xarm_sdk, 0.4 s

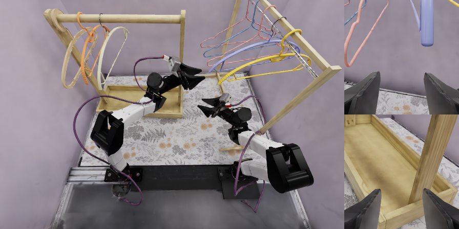R 305 -116 242, 54 82 19, 81 -57 16, 40. L 353 -90 394, 23 -89 38, -97 -23 4, 42. Camera -128 24 850, 52 2 -86, 0 -100 -2
right.set_servo_cartesian([305.4, -115.9, 241.6, 39.6, -75.8, -164.0])
right.set_gripper_position(367)
left.set_servo_cartesian([352.9, -89.7, 394.2, 5.3, -67.3, 98.7])
left.set_gripper_position(392)

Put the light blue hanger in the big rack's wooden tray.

right.set_servo_cartesian([305.3, -115.3, 247.8, 41.2, -73.4, -166.3])
right.set_gripper_position(358)
left.set_servo_cartesian([347.1, -91.5, 413.0, -0.4, -65.1, 103.1])
left.set_gripper_position(384)
